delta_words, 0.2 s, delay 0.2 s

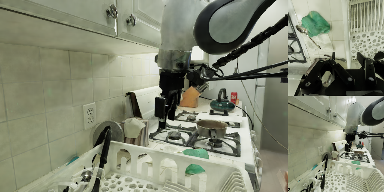R 71 159 489, -5 98 17, -53 12 -84, 65. Camera 369, 0 16 99, 100 0 0

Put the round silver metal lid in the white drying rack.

R left 80 down 25 away 99 tipaway 4 tipleft 19 close 11
